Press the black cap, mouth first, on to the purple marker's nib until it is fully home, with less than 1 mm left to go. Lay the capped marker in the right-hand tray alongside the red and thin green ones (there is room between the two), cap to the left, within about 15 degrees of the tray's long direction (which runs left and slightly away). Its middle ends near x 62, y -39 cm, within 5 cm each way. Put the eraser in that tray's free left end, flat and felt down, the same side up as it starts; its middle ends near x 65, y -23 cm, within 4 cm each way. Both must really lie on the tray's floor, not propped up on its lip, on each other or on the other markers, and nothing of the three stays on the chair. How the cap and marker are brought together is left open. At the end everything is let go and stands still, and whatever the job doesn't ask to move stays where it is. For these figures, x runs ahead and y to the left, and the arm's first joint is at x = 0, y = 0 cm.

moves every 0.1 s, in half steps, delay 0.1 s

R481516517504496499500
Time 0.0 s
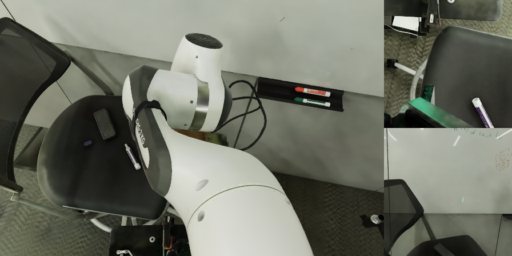C563 R488680322475593472404473498085e522581229

R461532535506494497500
R445546549509490498500
R451542541506492497500
R447542545506492497500
R443540554506492497500
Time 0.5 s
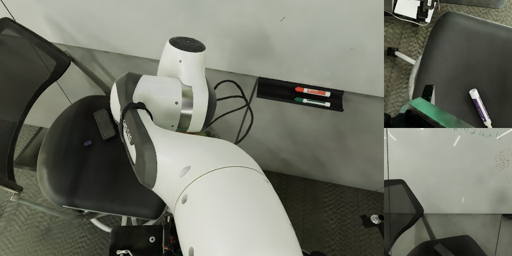C563 R482687327479595476403476492085e521580235

R434542562509490498500
R445532552504492499500
R443534554504492499500
R442538558506492497500
R434542564507490496500
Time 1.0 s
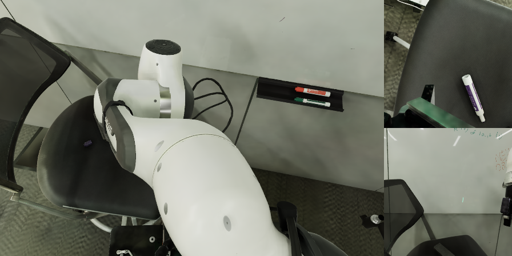C563 R473695336481596480403478485085e517580245

R448534552506492497500
R447538555506492495500
R447540561506492495500
R440546567507490493500
R449536554506494495500
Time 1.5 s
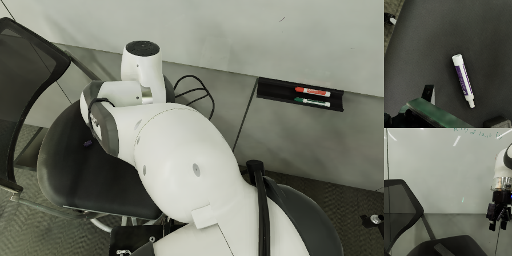C563 R463702344484597484404481478085e513581257

R446540557505494493500
R444542561507492493500
R437546567509492492500
R447538555507494493500
R446540557506494495500
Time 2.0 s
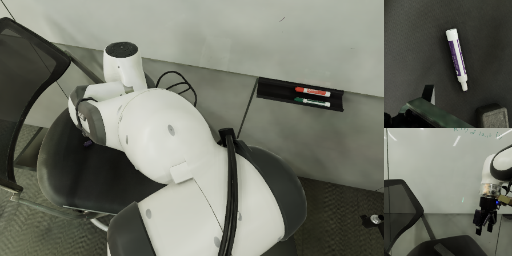C563 R453711353488599488406485471085e508585269

R444542561507492493500
R437548567507492493500
R449538554506494495500
R445542555506494495500
R443546559507494493500
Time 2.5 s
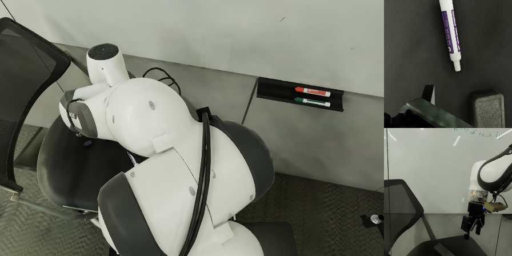C563 R445718360492599491407489465085e503590279

R441548563507494493500
R435556566507492493500
R435564569507492493500
R443560565507494493500
R447566564507494493500
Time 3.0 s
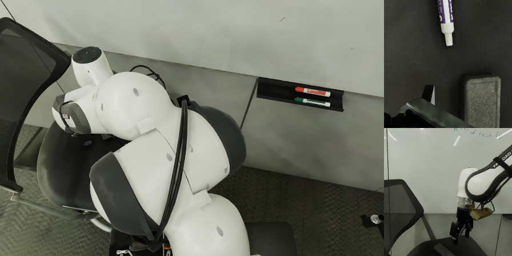C563 R435727368495600494409493459085e496598289

R454564560507494493500
R459560556507496493500
R469542546506498495500
R475536541506498495500
R478528538506500495500
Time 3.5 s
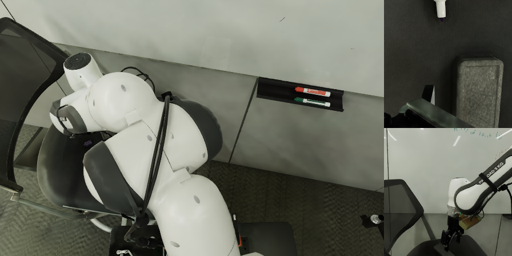C563 R429737374498600496411496455085e490607296

R481526536506500495500
R481524533504500496500
R484522530504500496500
R486520529506500497500
R487518528506500497500
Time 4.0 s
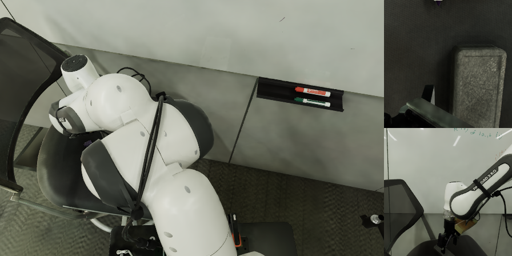C563 R426742376498600497411497454085e488611299

R489518526504500496500
R490516525504500496500
R492512524504500496500
R493506519504502496500
R495502518504502496500
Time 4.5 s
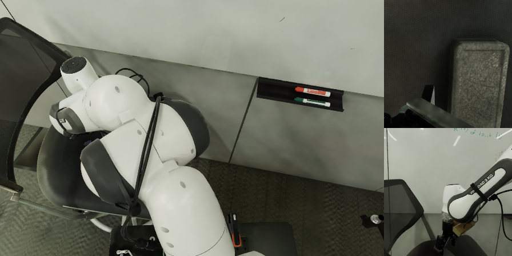C563 R425744378499600498412498453085e486613300

R496500517504502496500
R498500515
R499500517
R498502513
R500502508
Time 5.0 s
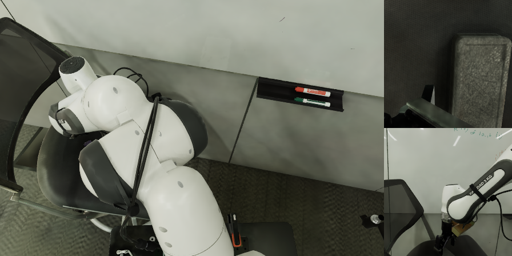C563 R424744379500600500411500454085e486614300

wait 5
R502498496
R502498496
R502498496
hold
hold
hold
R500506497500502500500
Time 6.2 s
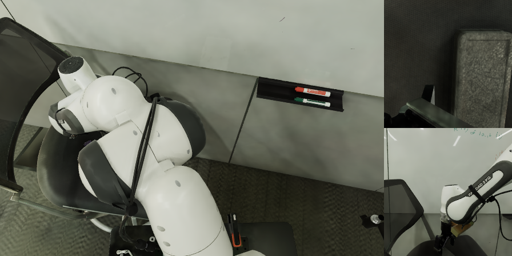C563 R424745380501600500411500454085e485615301

R500514497500504500500
R501516499
R501522499
R500524500501504501500
R500526503
R498522504
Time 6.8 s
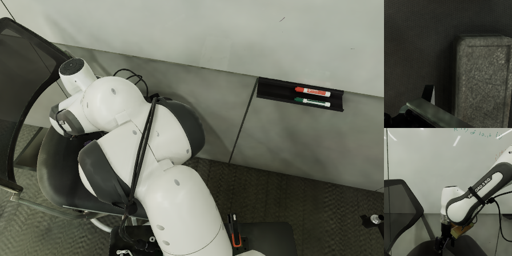C563 R425747379501600499410501456085e485616301

R495522507
R494522508
R494518508
R492516509
R494512511
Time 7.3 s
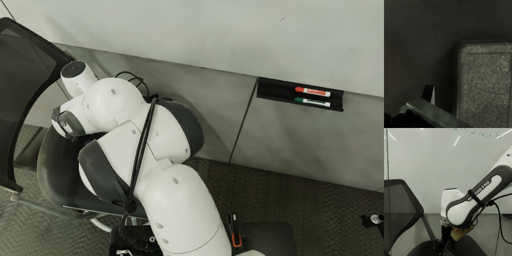C563 R425749378502600498410501456085e484617302

R494510511
R494508511
R494508511
R494508508
R496506504
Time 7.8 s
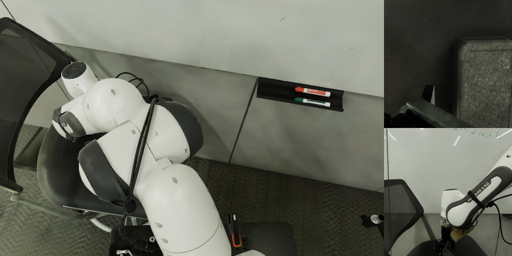C563 R425750379501600500410500456085e484617302

R499504501
hold
hold
hold
hold
R500498500500500500460
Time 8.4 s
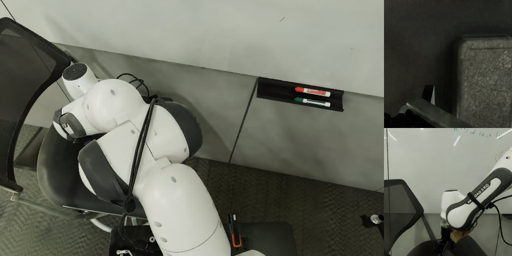C563 R424751380500600500410500456085e484618302

R500498500499500499460
R500498500499500499460
R501498499499500499460
R501500499499500499460
R503500497499500499460
